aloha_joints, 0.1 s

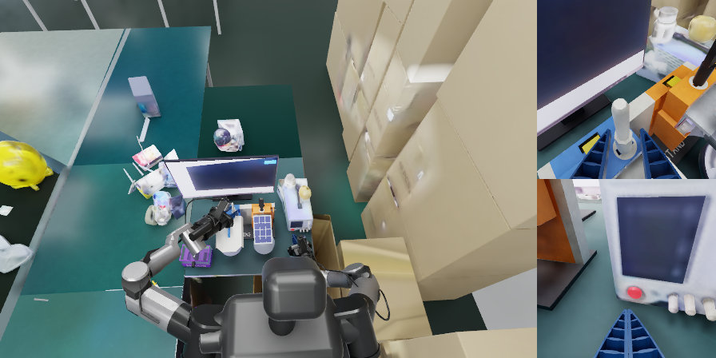R joints -44 -35 97 -68 57 53 51, 479 -125 23, 90 26 -34, 27 -96 -1, 0. L joints -57 75 -71 -99 52 5 62, 535 172 246, 70 -53 -48, -62 -78 -3, 28. Camera -94 36 1450, 55 -3 -83, -5 -100 0
[-0.993, 1.301, -1.233, -1.729, 0.902, 0.082, 1.085, 0.27, -0.767, -0.618, 1.697, -1.179, 0.995, 0.923, 0.889, 0.00]

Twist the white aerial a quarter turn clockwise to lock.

[-0.710, 1.200, -0.856, -1.832, 0.674, 0.336, 0.968, 0.28, -0.767, -0.618, 1.697, -1.179, 0.995, 0.923, 0.889, 0.00]
